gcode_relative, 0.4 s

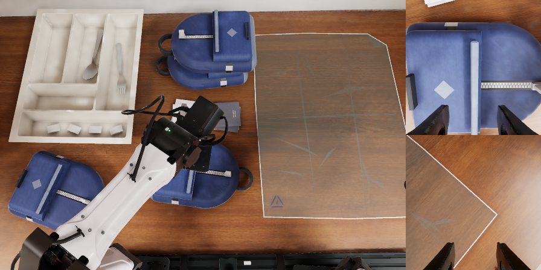R 184 -434 213, 35 -36 -87, -72 -70 0, 35. L 260 106 151, 19 -3 -98, -9 -100 1, 39. Camera 59 55 896, 32 3 -95, 5 -100 -2

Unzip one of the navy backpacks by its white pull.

T1 G91 G1 X0.0 Y0.0 Z0.0 A0.0 B0.0 C0.0 S34.4
T2 G91 G1 X-0.5 Y0.0 Z0.6 A0.0 B-0.4 C0.2 S39.1
